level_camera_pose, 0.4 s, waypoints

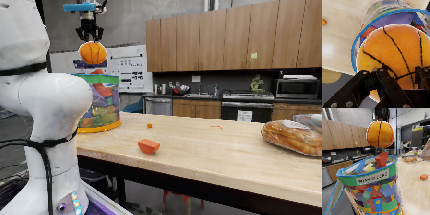R -356 -151 865, 0 100 5, -100 -1 8, 37. Camera 283, 0 20 98, 100 2 0
R411462466500600505400499508037

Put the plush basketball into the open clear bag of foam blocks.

R393474479499600509401500486000
